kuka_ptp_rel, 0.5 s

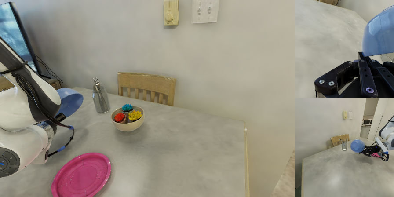R joints 8 26 -10 -143 128 112 -17, 531 137 94, 65 69 -32, 75 -51 42, 3. Camera 288 -466 428, 76 46 -45, 49 -87 -7

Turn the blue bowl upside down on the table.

PTP_REL {A1 -3.35, A2 2.44, A3 1.09, A4 0.37, A5 -3.40, A6 -3.36, A7 18.79}
GRIP(0.1)
